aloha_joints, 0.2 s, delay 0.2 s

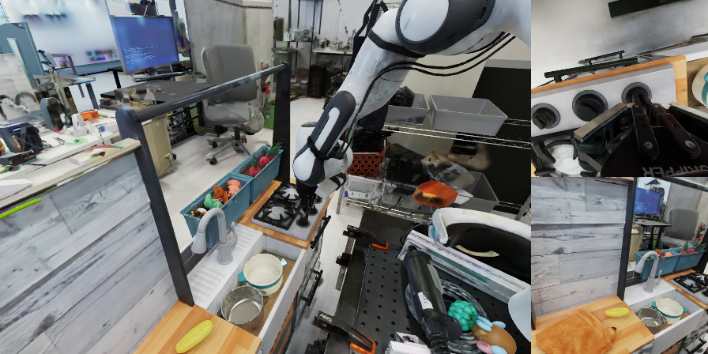R joints -29 58 2 -103 -5 160 -14, 534 -265 41, -2 2 -100, 16 99 1, 9. Camera 306 434 644, 41 -75 -52, -88 -48 0
[-0.510, 1.010, 0.037, -1.790, -0.085, 2.786, -0.250, 0.10]

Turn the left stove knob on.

[-0.583, 1.044, 0.100, -1.774, -0.246, 2.819, -0.597, 0.00]
